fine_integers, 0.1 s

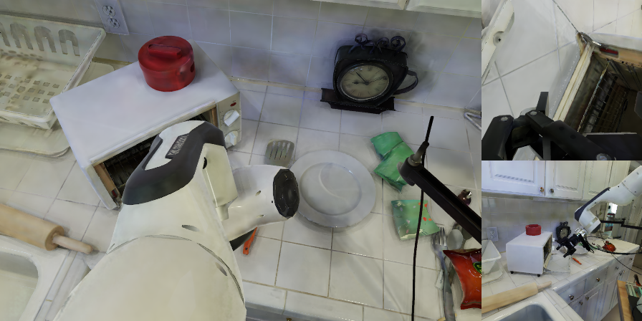R 559 -64 120, 55 50 -67, 42 53 74, 87. Camera 158 -102 792, 53 -17 -83, -33 -94 -2
55906,-6415,11983,9072,24088,10272,8721

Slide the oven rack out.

57611,-9185,11760,11079,22322,9462,8722
